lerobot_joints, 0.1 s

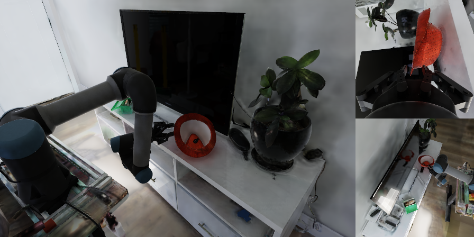R joints -203 -6 110 -287 -112 95, 527 -179 302, 71 -71 6, 11 3 -99, 46. Camera -174 -625 882, 74 43 -53, 47 -88 -5
{"j1.pos": -203.1, "j2.pos": -6.5, "j3.pos": 109.7, "j4.pos": -286.6, "j5.pos": -111.9, "j6.pos": 94.6, "grip.pos": 54}

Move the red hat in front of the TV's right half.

{"j1.pos": -202.7, "j2.pos": -6.4, "j3.pos": 110.2, "j4.pos": -287.2, "j5.pos": -112.2, "j6.pos": 94.6, "grip.pos": 54}
